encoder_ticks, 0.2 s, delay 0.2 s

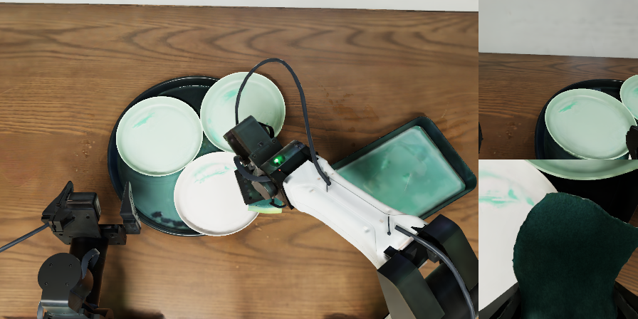R joints 39 101 66 -41 6 20, 293 -30 77, 26 7 -96, 36 -93 3, 53. L joints -1 2 2 -8 -1 -1, 242 250 175, 99 1 -14, 1 -100 2, 95. Camera 29 16 901, 35 0 -94, 2 -100 1
2497,3192,2800,1580,2117,2271,53,2035,2070,2073,1952,2036,2037,95

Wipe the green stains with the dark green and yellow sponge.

2563,3260,2902,1555,2101,2266,12,2035,2070,2073,1952,2036,2037,95
